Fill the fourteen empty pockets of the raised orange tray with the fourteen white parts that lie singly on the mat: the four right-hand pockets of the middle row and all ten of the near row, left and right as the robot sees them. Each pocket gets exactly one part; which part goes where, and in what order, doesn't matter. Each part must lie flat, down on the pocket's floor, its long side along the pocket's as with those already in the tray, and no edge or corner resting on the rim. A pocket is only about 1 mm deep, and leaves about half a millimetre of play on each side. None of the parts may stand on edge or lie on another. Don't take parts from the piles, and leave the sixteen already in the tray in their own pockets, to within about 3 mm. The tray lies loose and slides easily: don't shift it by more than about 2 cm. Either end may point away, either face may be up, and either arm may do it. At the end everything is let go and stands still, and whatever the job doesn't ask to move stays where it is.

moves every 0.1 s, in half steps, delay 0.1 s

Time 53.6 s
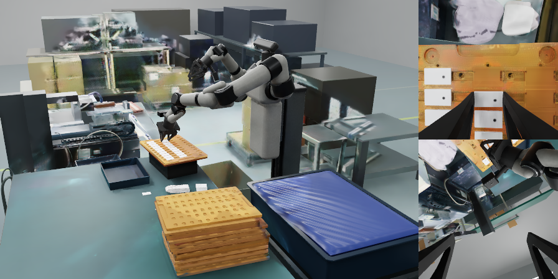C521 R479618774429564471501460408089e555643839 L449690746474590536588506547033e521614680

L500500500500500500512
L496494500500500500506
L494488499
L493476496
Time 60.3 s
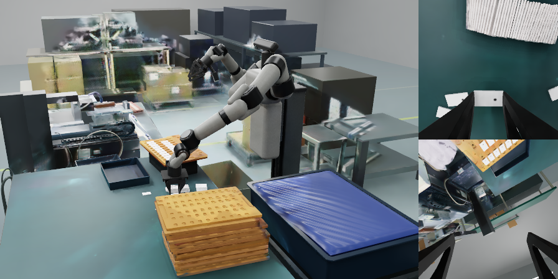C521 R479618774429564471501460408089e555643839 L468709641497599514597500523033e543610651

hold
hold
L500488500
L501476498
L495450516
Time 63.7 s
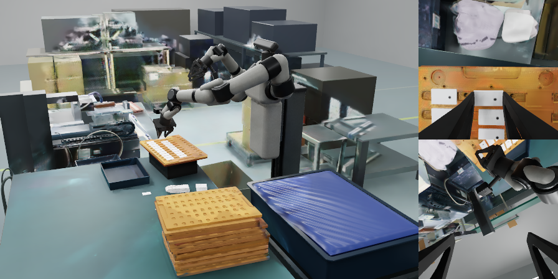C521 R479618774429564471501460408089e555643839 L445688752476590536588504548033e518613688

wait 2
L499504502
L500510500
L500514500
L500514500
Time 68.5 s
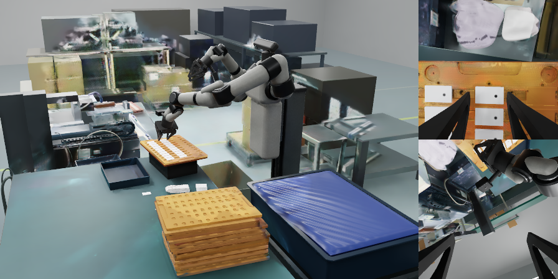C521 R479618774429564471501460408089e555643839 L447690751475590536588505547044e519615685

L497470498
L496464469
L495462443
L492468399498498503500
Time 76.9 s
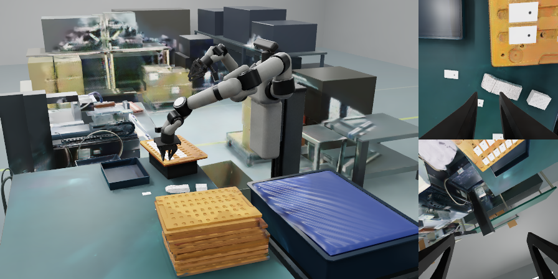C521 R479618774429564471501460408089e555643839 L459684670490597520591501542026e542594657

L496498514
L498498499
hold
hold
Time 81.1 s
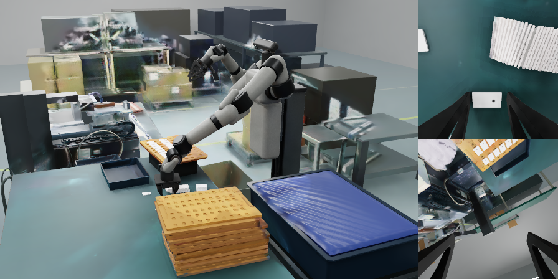C521 R479618774429564471501460408089e555643839 L460716646496599514597500524044e534617659

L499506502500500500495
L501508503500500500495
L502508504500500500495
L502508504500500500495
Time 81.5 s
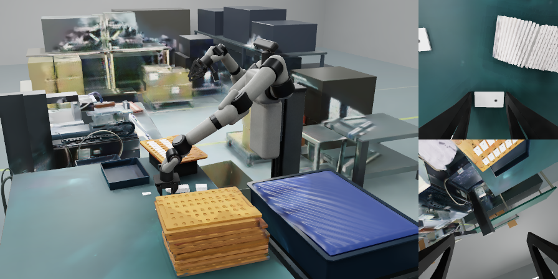C521 R479618774429564471501460408089e555643839 L460716645496599514597500524040e534618659

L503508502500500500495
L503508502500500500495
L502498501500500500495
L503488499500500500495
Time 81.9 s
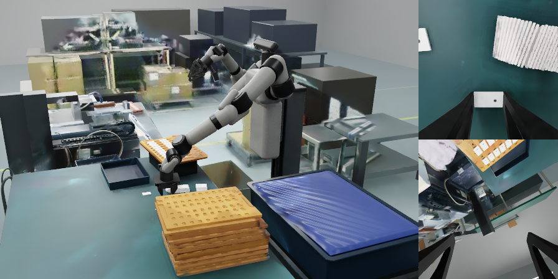C521 R479618774429564471501460408089e555643839 L460716645496599514597500524034e534617659

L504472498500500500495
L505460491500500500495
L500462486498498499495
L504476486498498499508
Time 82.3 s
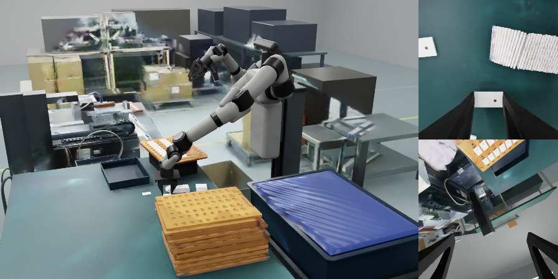C521 R479618774429564471501460408089e555643839 L460712646495599515598501522033e535615658

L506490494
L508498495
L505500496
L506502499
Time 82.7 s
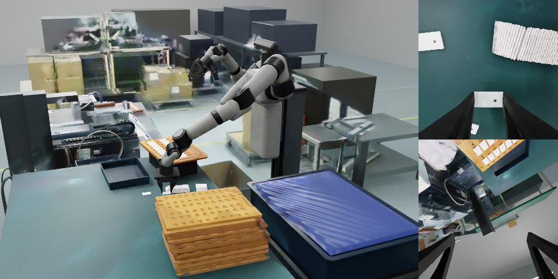C521 R479618774429564471501460408089e555643839 L459710645495599515597502522033e536613657

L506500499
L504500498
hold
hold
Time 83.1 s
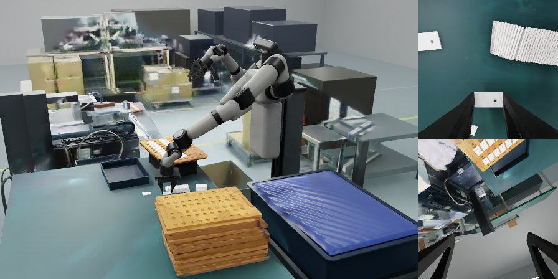C521 R479618774429564471501460408089e555643839 L460710645496599515597501523033e537612657

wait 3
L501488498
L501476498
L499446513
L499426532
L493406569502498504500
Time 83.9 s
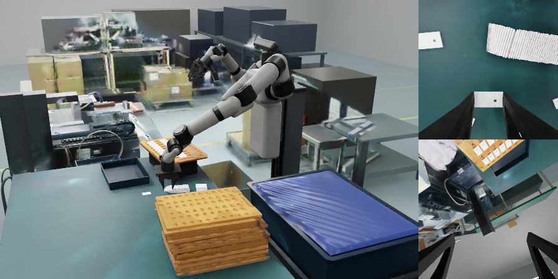C521 R479618774429564471501460408089e555643839 L461704647497599515597500523033e538608656

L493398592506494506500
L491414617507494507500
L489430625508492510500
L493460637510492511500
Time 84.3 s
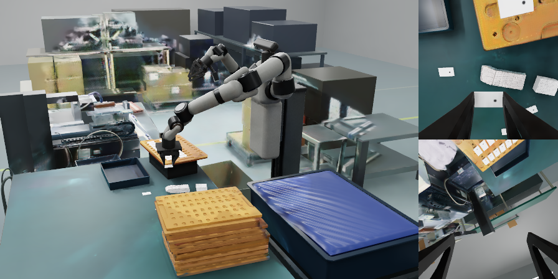C521 R479618774429564471501460408089e555643839 L461686667494598520596501528033e542595657

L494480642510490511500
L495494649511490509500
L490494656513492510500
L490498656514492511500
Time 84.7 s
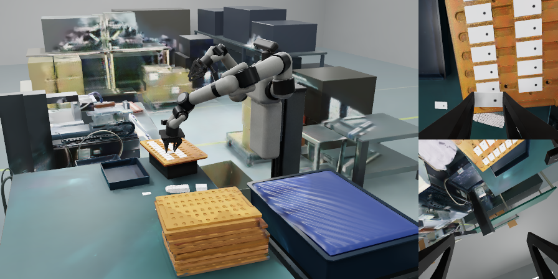C521 R479618774429564471501460408089e555643839 L460682695486596526593504537033e540593660

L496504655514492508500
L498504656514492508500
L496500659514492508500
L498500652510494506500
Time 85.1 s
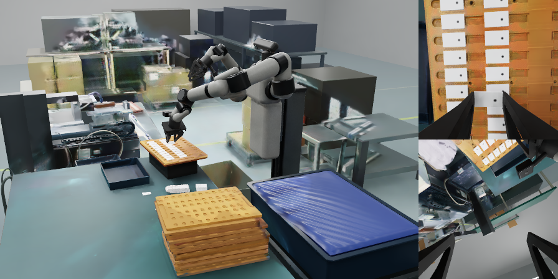C521 R479618774429564471501460408089e555643839 L459682725478592533589506544033e531599666

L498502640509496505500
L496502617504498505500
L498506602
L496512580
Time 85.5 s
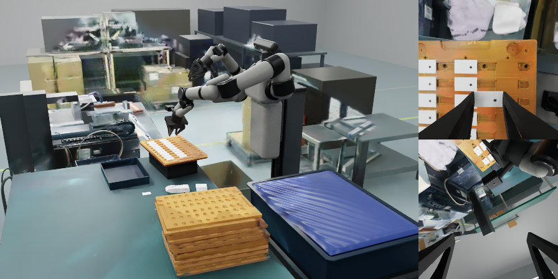C521 R479618774429564471501460408089e555643839 L459684749475590535588506547033e523607677

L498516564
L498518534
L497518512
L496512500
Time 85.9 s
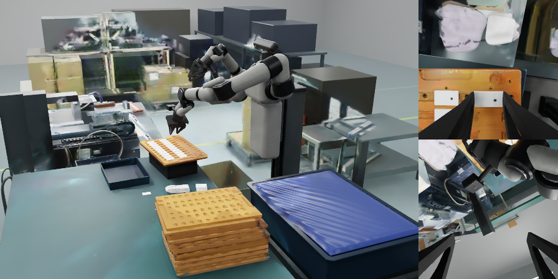C521 R479618774429564471501460408089e555643839 L459686760476590537588505547033e520611685

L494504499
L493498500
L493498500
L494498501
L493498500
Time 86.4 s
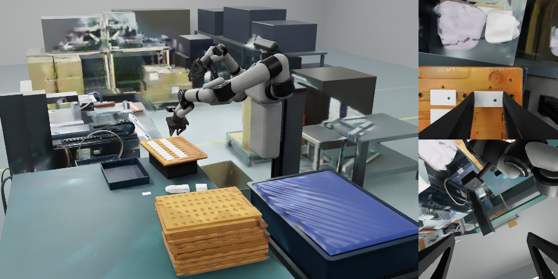C521 R479618774429564471501460408089e555643839 L459688759476590536588505547033e520612685

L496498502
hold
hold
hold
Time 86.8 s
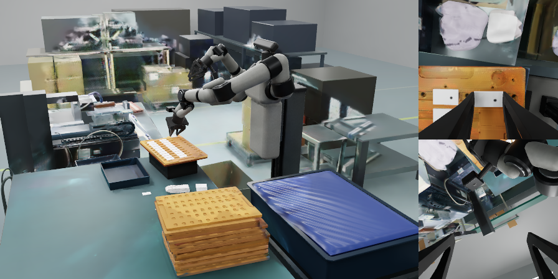C521 R479618774429564471501460408089e555643839 L459688759475590536588506547033e520612685

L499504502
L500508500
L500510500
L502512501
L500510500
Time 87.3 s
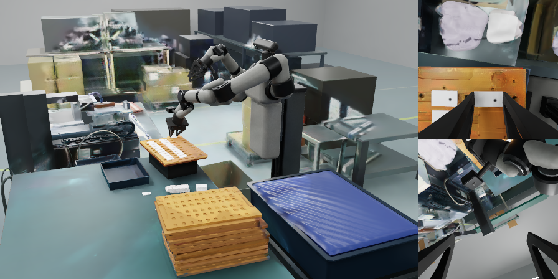C521 R479618774429564471501460408089e555643839 L459689759475590536588506547033e519613685

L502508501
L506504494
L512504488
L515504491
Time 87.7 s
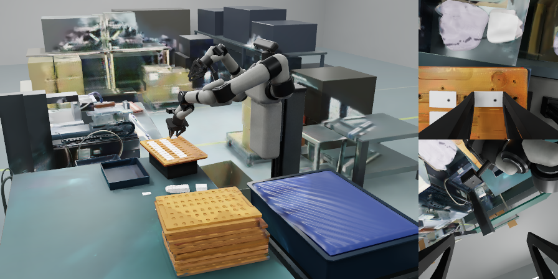C521 R479618774429564471501460408089e555643839 L459690759474590536588507547033e520614685

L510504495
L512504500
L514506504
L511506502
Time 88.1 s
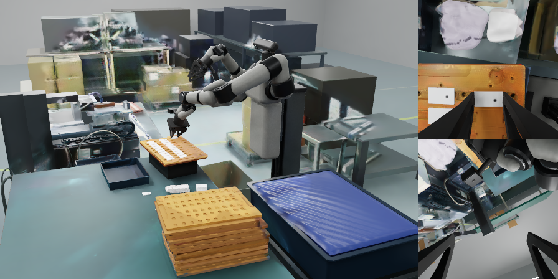C521 R479618774429564471501460408089e555643839 L460690759473589536588508547033e520614683

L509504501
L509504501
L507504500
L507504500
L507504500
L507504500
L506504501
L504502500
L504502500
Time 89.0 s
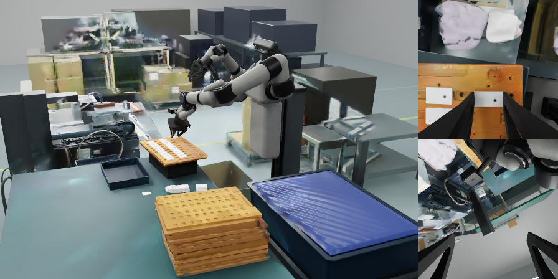C521 R479618774429564471501460408089e555643839 L461690759473589536588507548033e520614683

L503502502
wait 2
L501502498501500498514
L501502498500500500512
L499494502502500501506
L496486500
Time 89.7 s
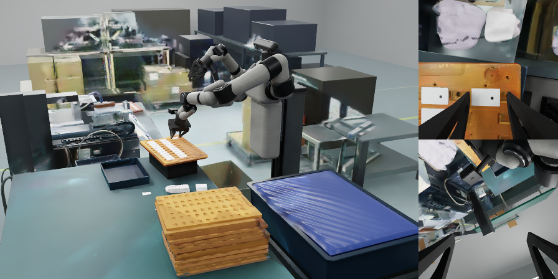C521 R479618774429564471501460408089e555643839 L462690759474589536588506547044e520614683

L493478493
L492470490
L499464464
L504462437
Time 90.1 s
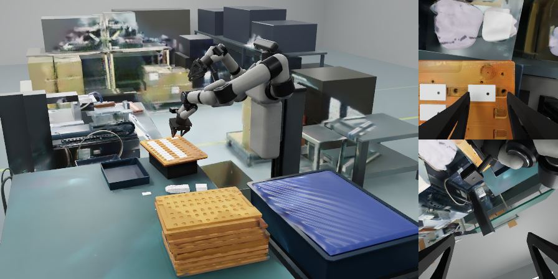C521 R479618774429564471501460408089e555643839 L464688759475589537588505547044e521613680

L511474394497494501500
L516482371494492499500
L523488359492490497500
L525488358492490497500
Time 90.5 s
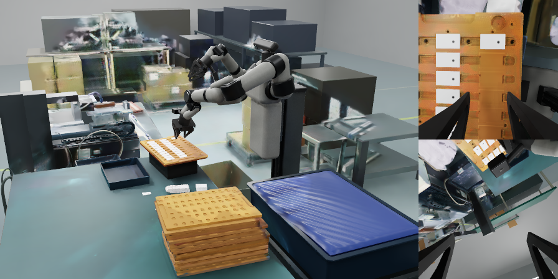C521 R479618774429564471501460408089e555643839 L470685739477591534587504549044e529606667

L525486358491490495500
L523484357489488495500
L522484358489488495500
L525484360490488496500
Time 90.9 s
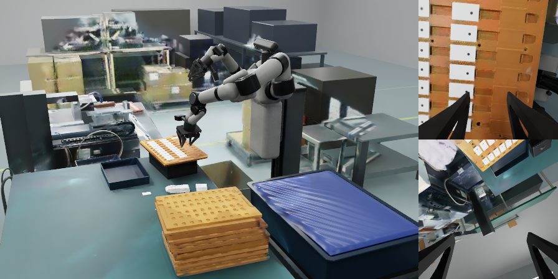C521 R479618774429564471501460408089e555643839 L478685712482594527584501554044e543598655

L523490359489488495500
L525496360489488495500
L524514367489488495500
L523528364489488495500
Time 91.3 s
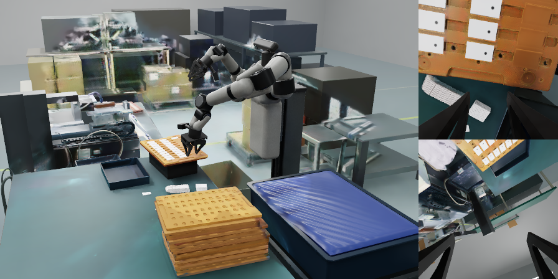C521 R479618774429564471501460408089e555643839 L486687682487597519579499561044e556592649

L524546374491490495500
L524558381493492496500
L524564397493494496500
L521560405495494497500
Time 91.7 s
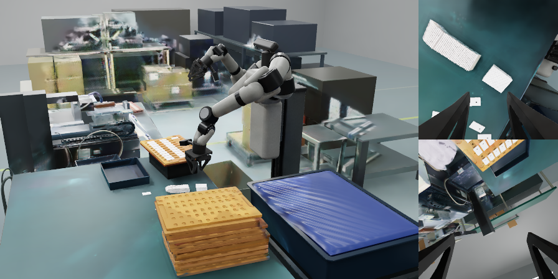C521 R479618774429564471501460408089e555643839 L493698659491599512575499566044e561594646

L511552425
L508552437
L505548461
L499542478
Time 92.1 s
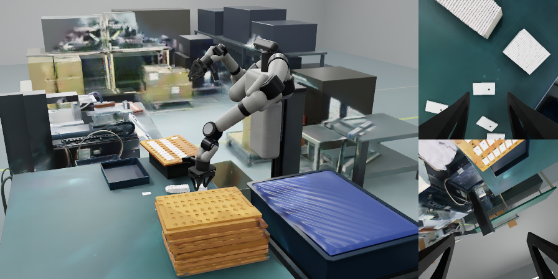C521 R479618774429564471501460408089e555643839 L496708647491599512574498568044e562599644

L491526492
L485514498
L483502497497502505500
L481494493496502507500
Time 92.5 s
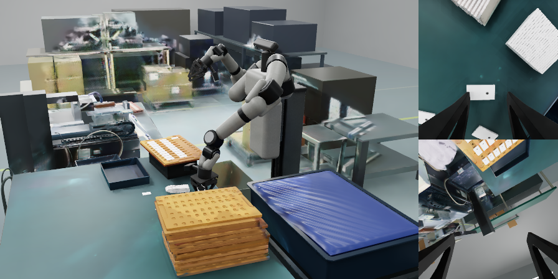C521 R479618774429564471501460408089e555643839 L498715646494599513573496568044e560603643

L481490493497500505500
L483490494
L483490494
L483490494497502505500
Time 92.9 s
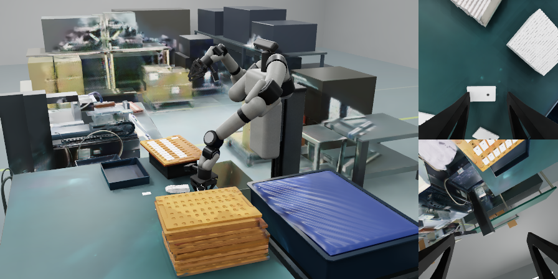C521 R479618774429564471501460408089e555643839 L497715646493599512574497568044e560603643

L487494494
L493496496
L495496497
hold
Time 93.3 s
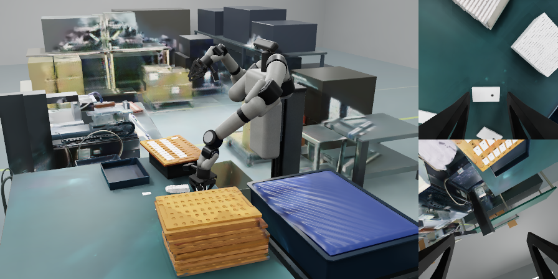C521 R479618774429564471501460408089e555643839 L496715646492599511574498567044e560603643

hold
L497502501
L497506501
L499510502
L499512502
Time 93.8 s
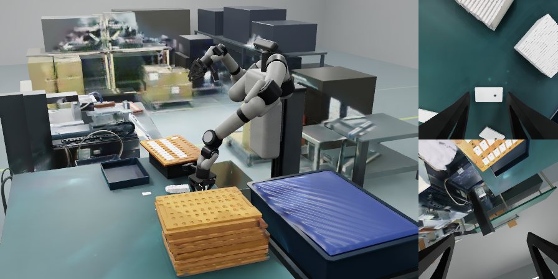C521 R479618774429564471501460408089e555643839 L495714645491599511574499567044e560604643

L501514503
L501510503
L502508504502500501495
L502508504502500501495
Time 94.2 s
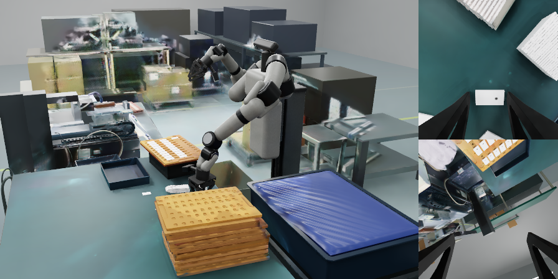C521 R479618774429564471501460408089e555643839 L495716645491599510574499567043e559605643

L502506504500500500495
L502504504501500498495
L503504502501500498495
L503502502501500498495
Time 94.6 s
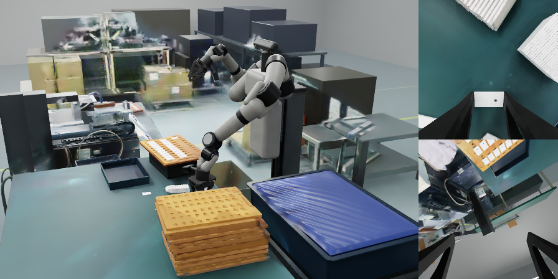C521 R479618774429564471501460408089e555643839 L495717645491599510574500567035e559605643

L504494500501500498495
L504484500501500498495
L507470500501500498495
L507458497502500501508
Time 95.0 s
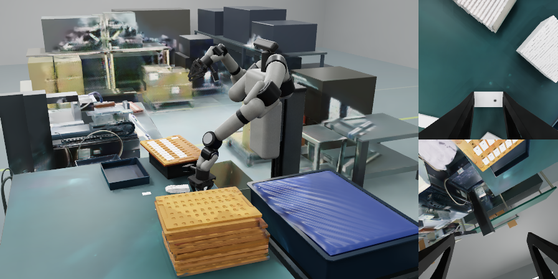C521 R479618774429564471501460408089e555643839 L494715646490599511574500567033e559604643

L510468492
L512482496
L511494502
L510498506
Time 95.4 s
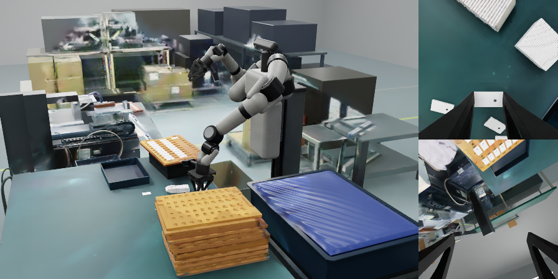C521 R479618774429564471501460408089e555643839 L494709645489599510574502567033e562600643

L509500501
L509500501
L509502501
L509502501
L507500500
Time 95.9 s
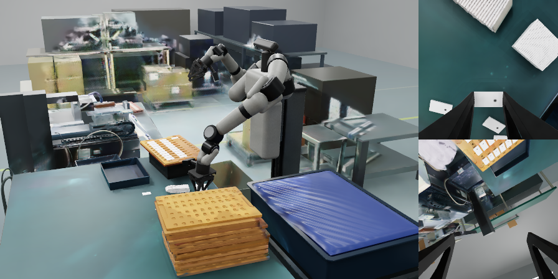C521 R479618774429564471501460408089e555643839 L495709645489599511575501567033e562600643

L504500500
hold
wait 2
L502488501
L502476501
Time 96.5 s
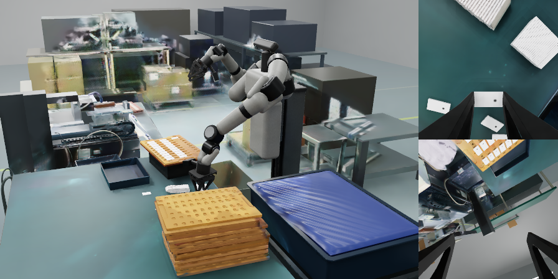C521 R479618774429564471501460408089e555643839 L496709645490599511574500567033e563599643

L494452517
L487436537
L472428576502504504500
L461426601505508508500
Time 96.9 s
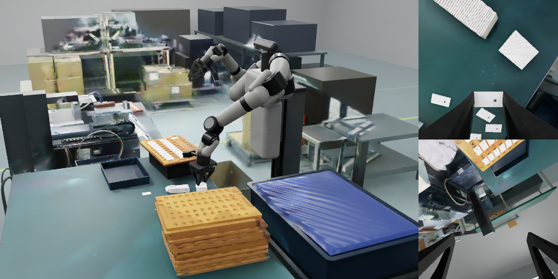C521 R479618774429564471501460408089e555643839 L495700651491599512574499567033e564594645

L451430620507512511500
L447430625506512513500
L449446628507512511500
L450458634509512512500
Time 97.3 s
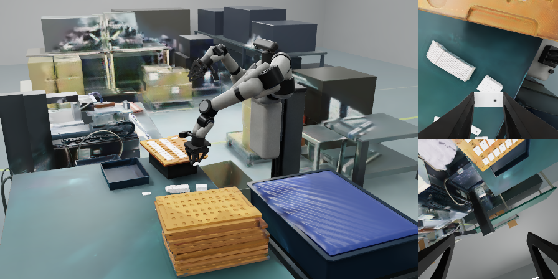C521 R479618774429564471501460408089e555643839 L488687675487598518578499562033e560590648

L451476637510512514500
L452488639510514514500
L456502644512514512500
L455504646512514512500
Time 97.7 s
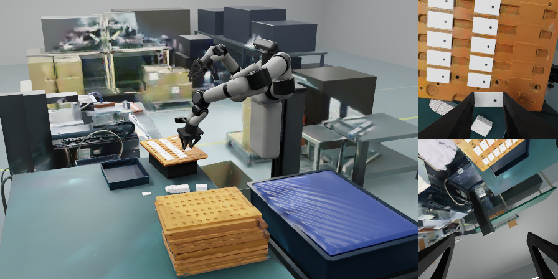C521 R479618774429564471501460408089e555643839 L478682702481595526583501556033e549593652

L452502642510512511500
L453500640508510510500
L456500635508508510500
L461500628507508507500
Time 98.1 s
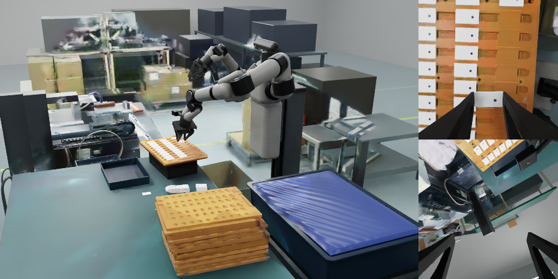C521 R479618774429564471501460408089e555643839 L470682729477591534587504549033e535601662

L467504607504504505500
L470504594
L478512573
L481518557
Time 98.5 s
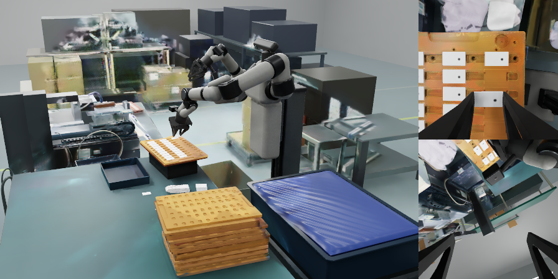C521 R479618774429564471501460408089e555643839 L464684749476590536588504547033e525608674

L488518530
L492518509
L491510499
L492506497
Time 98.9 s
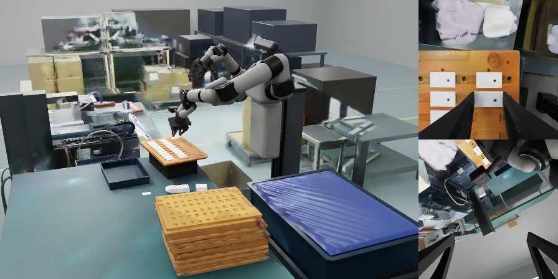C521 R479618774429564471501460408089e555643839 L463687754477590537588503547033e522611679

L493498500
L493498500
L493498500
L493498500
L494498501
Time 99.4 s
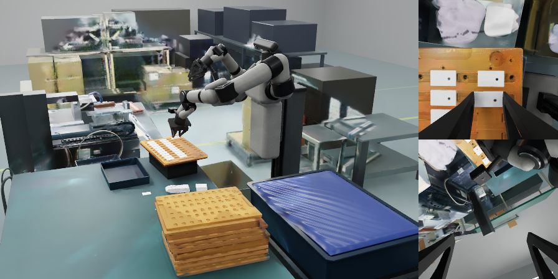C521 R479618774429564471501460408089e555643839 L463688754477590537588504547033e522611679

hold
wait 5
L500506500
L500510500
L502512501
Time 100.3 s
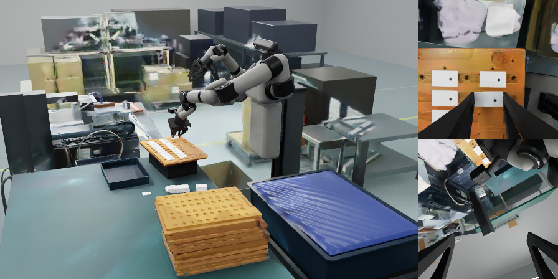C521 R479618774429564471501460408089e555643839 L462688754476590536588504547033e522612679

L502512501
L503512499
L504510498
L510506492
